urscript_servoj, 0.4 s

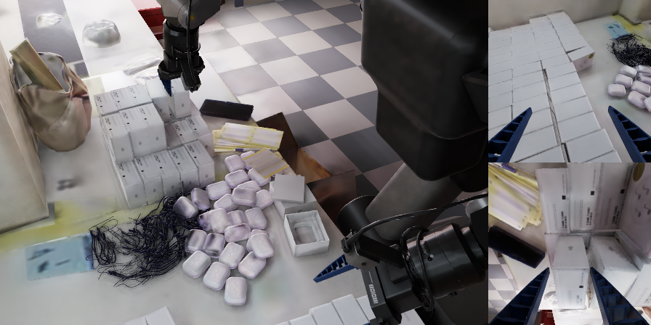R joints -72 -80 77 -80 96 -73 15, 416 -466 178, 3 -22 -97, 99 12 1, 57. L joints 21 28 28 -142 -123 -65 -75, 342 313 235, 79 -22 -58, -27 -96 -1, 101. Camera 583 626 871, -23 -71 -67, -95 31 0
servoj([-1.2587, -1.4031, 1.3508, -1.3914, 1.6820, -1.2769, 0.2562]) # right
rq_move(112) # right
servoj([0.3690, 0.4875, 0.4872, -2.4732, -2.1381, -1.1392, -1.3070]) # left
rq_move(0) # left

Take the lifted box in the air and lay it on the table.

servoj([-1.2686, -1.3938, 1.4188, -1.3829, 1.6724, -1.2236, 0.2677]) # right
rq_move(113) # right
